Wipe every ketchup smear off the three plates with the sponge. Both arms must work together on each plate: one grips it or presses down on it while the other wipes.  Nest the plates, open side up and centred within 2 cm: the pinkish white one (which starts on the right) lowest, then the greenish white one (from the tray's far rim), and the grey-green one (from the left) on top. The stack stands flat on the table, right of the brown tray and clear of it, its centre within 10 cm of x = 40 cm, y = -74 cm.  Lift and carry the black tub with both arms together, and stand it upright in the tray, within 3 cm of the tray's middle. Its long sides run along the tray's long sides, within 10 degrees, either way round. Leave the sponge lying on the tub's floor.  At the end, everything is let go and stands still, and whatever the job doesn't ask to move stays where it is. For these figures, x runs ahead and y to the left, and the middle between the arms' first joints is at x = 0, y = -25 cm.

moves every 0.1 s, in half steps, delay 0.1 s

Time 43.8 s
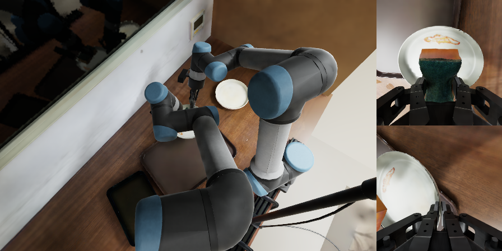C564 R501746394489591460523541588004 L494731372529593521433505574039

R502500509 L519548520
R503500503 L508548506
L507542505
L505526503
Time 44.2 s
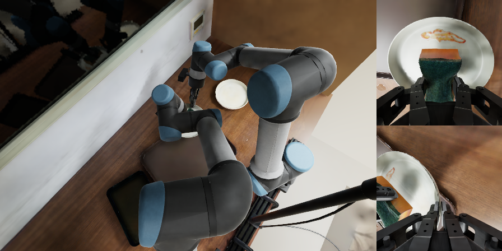C564 R501746395489591460523541588004 L496740374529593521432505573039

L505510503
L504500502
L504498502
L504498502
L504498502
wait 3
L504500489504498502490
L505502475505498503490
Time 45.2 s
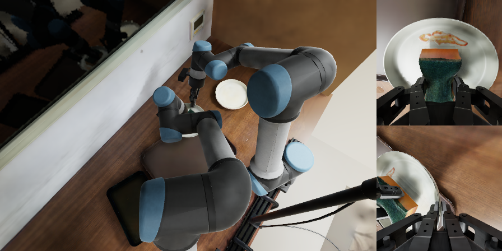C564 R501746395489591460523541588004 L496741374529593521432505573039

L508506465508500506490
L506504467506500508490
L504510479505500506490
L501512489505500503490
